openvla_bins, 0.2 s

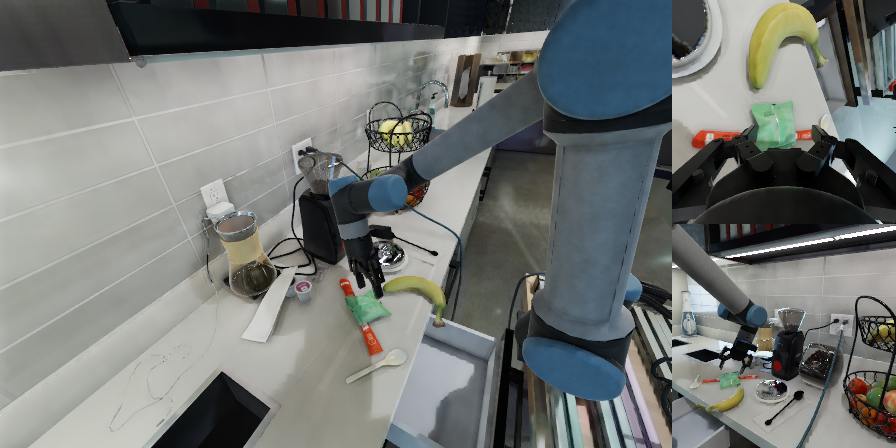R 89 175 709, 25 95 17, 38 7 -92, 85. Camera 607, -7 -84 -55

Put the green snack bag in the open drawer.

128 128 128 128 128 128 255
